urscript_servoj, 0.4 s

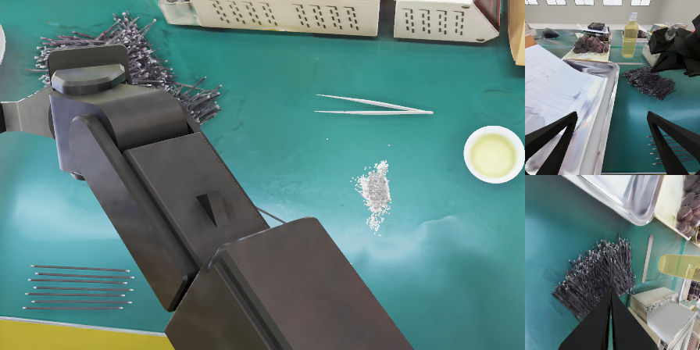R joints -59 -6 65 -38 2 41 30, 600 92 64, 45 30 -84, 86 11 50, 0. L joints -5 -5 1 105 6 1 -32, 438 228 94, 93 -1 -38, -1 -100 0, 99. Camera 346 -166 813, 24 12 -96, 10 -99 -10
servoj([-1.0384, -0.1040, 1.1382, -0.6635, 0.0430, 0.7070, 0.5295]) # right
rq_move(254) # right
servoj([-0.0921, -0.0902, 0.0180, 1.8360, 0.0969, 0.0096, -0.5660]) # left
rq_move(2) # left

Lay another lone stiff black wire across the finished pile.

servoj([-1.0420, -0.1325, 1.1641, -0.5844, 0.0682, 0.6891, 0.4900]) # right
rq_move(255) # right
servoj([-0.0905, -0.0859, 0.0142, 1.8353, 0.0918, 0.0120, -0.5665]) # left
